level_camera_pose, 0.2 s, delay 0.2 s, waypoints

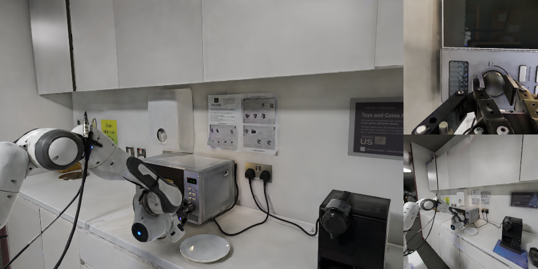R -64 477 1162, 45 13 88, 7 -99 12, 30. Camera 564, 0 13 99, 100 2 0
R484619541545513588507401512030

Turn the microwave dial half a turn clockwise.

R484619540545513588549413488000
